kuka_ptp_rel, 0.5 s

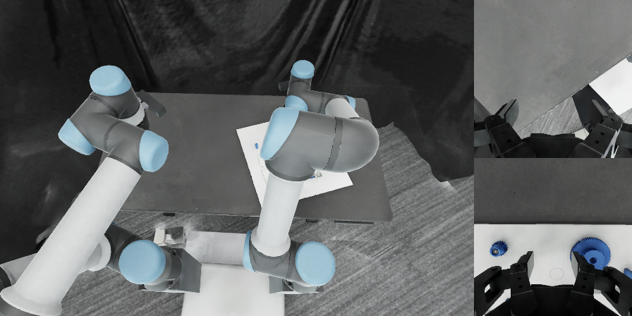R joints -193 -64 102 -128 -90 -29, 612 -251 56, 0 0 -100, 28 -96 0, 48. L joints -204 -117 115 -89 -89 17, 332 252 310, 1 1 -100, -65 -76 -1, 85. Camera -92 -42 1046, 46 2 -89, 1 -100 -2

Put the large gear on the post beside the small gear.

R: PTP_REL {A1 -2.39, A2 0.42, A3 -0.86, A4 0.44, A5 0.00, A6 -2.39}
R: GRIP(47.7)
